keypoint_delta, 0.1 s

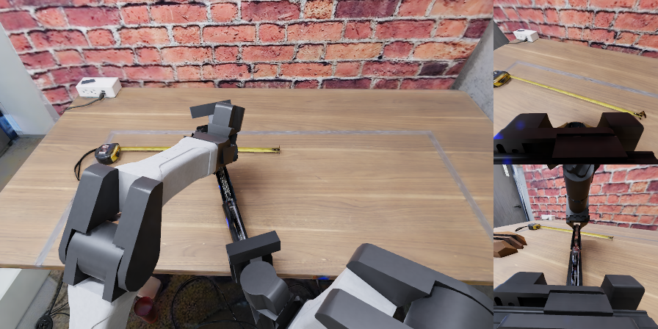R -18 613 321, -29 21 93, 95 -1 30, 34. L -89 554 556, -23 57 79, 96 -1 29, 27. Camera 624, -1 72 69, 100 2 0

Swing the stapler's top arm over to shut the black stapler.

R500502500535499511470500490 L517437455496512490510511496
